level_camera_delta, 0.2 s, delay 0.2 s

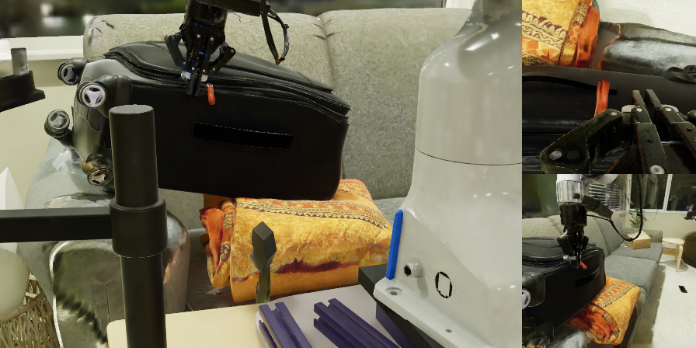R -123 216 1167, -20 97 -17, -89 -25 -39, 9. Camera 607, 0 31 95, 100 1 0

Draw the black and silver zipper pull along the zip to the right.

R532520514500500500492
